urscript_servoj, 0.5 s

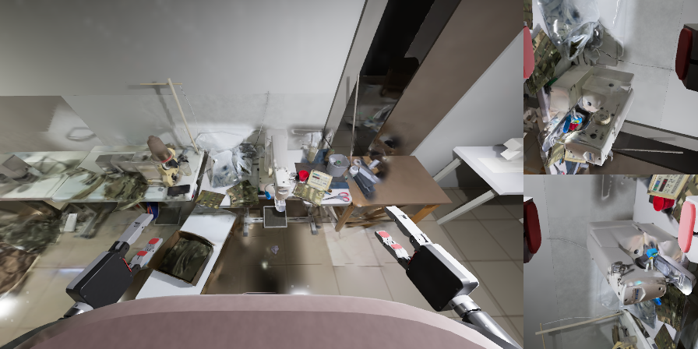R joints -161 84 -94 134 13 8 -106, 368 -466 517, 94 9 -34, -34 -3 -94, 106. L joints -18 -84 102 -132 -28 -11 -57, 354 418 484, 93 -13 -35, 35 -4 94, 106. Torso joints 441. Base. Camera 81 -1 1142, 64 0 -77, 0 -100 0
servoj([-2.8162, 1.4748, -1.6412, 2.3415, 0.2342, 0.1337, -1.8580]) # right
rq_move(0) # right
servoj([-0.3159, -1.4586, 1.7796, -2.3060, -0.4831, -0.1889, -0.9938]) # left
rq_move(0) # left
set_torso([0.441])
set_base([0.000, 0.000, 0.0000])

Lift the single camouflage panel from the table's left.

set_base([0.025, 0.002, 0.0000])
